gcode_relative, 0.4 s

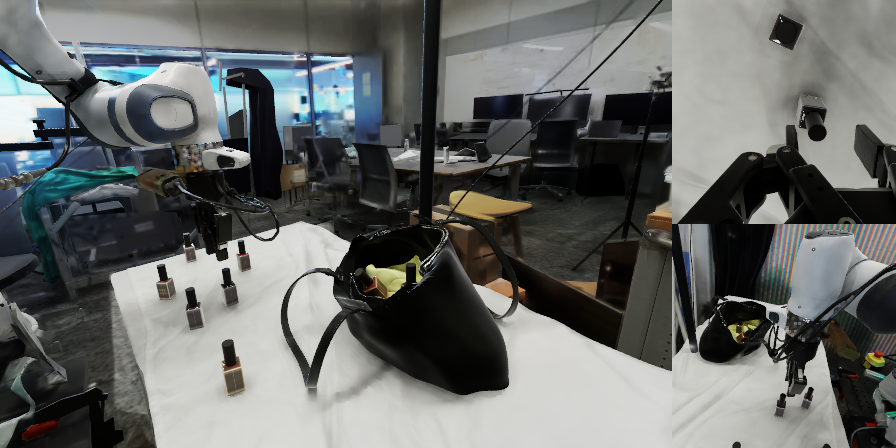R 455 201 124, 0 -2 -100, -17 99 -2, 47. Camera 322 -469 389, 50 80 -32, 84 -55 -5

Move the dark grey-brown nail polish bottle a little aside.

G91 G1 X3.6 Y-4.1 Z-7.0 A0.0 B0.0 C0.0 S46.4
